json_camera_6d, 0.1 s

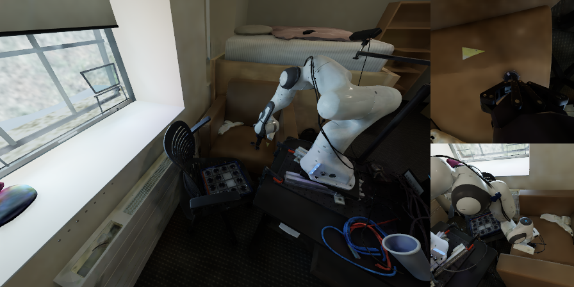R 375 31 1350, -1 77 63, -46 56 -69, 0. Camera 618, 0 -76 -65
{"arm": {"position": [0.375, 0.031, 1.350], "rotation": [0.886, 0.297, -0.357, -0.465, 0.558, -0.688], "gripper": 0.000}}

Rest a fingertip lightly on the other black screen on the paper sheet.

{"arm": {"position": [0.380, 0.019, 1.346], "rotation": [0.885, 0.303, -0.353, -0.465, 0.573, -0.675], "gripper": 0.040}}
